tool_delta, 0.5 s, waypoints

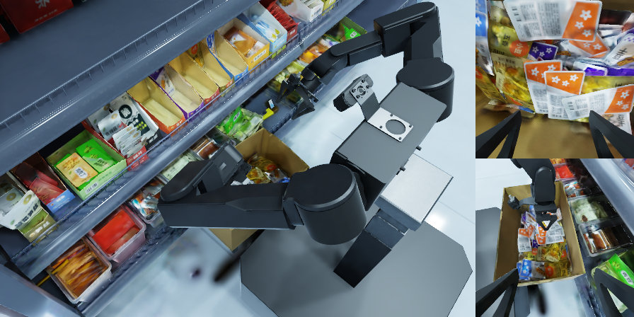R 162 913 817, -65 64 -42, -55 -1 84, 83. L -4 1124 661, 19 98 7, -68 18 -71, 73. Camera 1455, 0 83 56, 100 0 0

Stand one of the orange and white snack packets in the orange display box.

R500499501500500500501 L498514536497501498499
